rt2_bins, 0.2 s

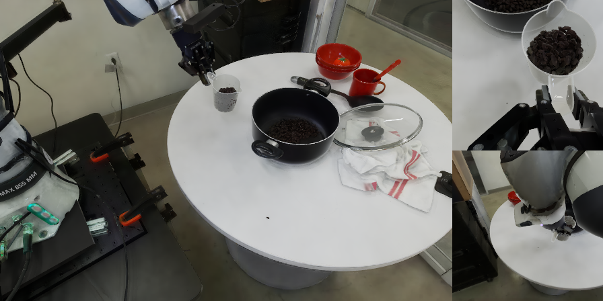R 497 145 163, 18 -41 -89, -94 -35 -3, 25. Camera 146 -479 646, 36 56 -75, 82 -57 -3

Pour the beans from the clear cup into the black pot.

0 133 122 163 154 137 127 255
